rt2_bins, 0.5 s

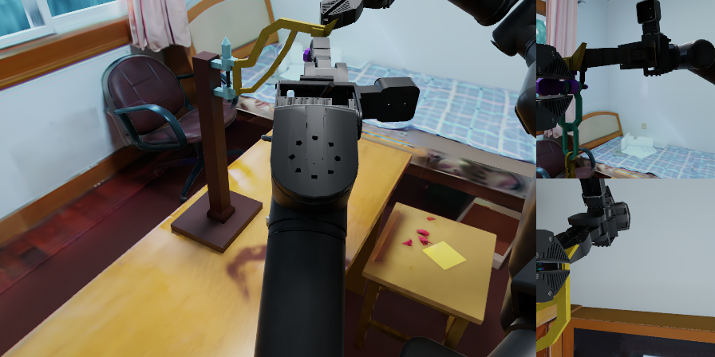R 439 -40 571, 4 98 -18, 100 -3 1, 8. L 427 20 528, 51 -86 0, 0 0 -100, 20. Camera 149 592 760, 43 -66 -61, -84 -55 0

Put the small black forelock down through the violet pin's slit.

0 129 127 119 127 128 128 245 128 128 128 128 128 128 215
